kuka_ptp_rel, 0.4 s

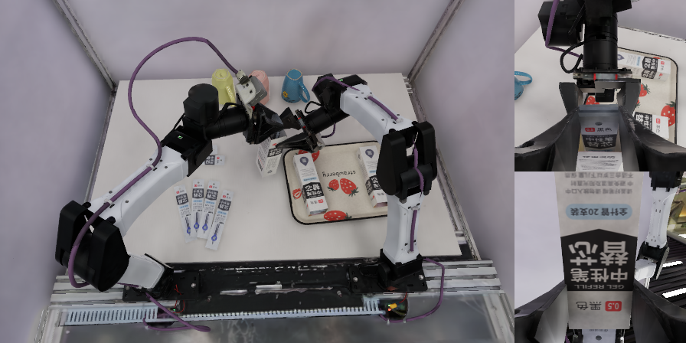R joints 17 122 103 -73 -67 87, 333 -17 229, -31 87 -37, -94 -34 -1, 54. L joints -31 84 66 9 38 5, 331 -12 305, 34 -93 -13, -94 -35 3, 34. Camera -115 39 907, 46 0 -89, -3 -100 -1

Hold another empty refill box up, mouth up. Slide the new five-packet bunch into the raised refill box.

R: PTP_REL {A1 0.00, A2 0.00, A3 0.00, A4 0.24, A5 0.00, A6 0.00}
R: GRIP(43.7)
L: PTP_REL {A1 0.21, A2 0.03, A3 -2.63, A4 2.65, A5 0.29, A6 0.18}
L: GRIP(23.5)
